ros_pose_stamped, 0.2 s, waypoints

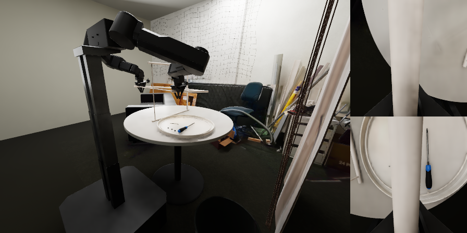R 368 -215 234, 10 3 -100, 0 -100 -3, 18. L 373 258 236, 7 3 -100, 0 -100 -3, 17. Camera -384 -854 409, 71 63 -31, 67 -75 0
right_pose: {position: {x: 0.3684, y: -0.2146, z: 0.2345}, orientation: {x: -0.999, y: 0.000, z: -0.048, w: 0.014}}
right_gripper: {position: 0.0178}
left_pose: {position: {x: 0.3726, y: 0.2581, z: 0.2358}, orientation: {x: -0.999, y: -0.001, z: -0.035, w: 0.015}}
left_gripper: {position: 0.0171}

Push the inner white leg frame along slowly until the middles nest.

right_pose: {position: {x: 0.3607, y: -0.2270, z: 0.2245}, orientation: {x: -0.999, y: 0.010, z: -0.034, w: 0.000}}
right_gripper: {position: 0.0180}
left_pose: {position: {x: 0.3618, y: 0.2551, z: 0.2058}, orientation: {x: -1.000, y: 0.005, z: -0.018, w: 0.015}}
left_gripper: {position: 0.0160}
